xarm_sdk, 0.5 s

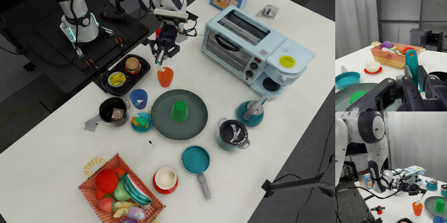R 535 6 216, 44 -89 -4, -90 -44 -1, 17. Camera 926 -401 880, -29 35 -89, 76 66 1
arm.set_servo_cartesian([535.4, 6.2, 216.1, -170.9, -87.5, -72.6])
arm.set_gripper_position(160)

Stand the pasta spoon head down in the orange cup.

arm.set_servo_cartesian([544.7, 16.3, 180.0, -153.3, -87.5, -87.8])
arm.set_gripper_position(3)
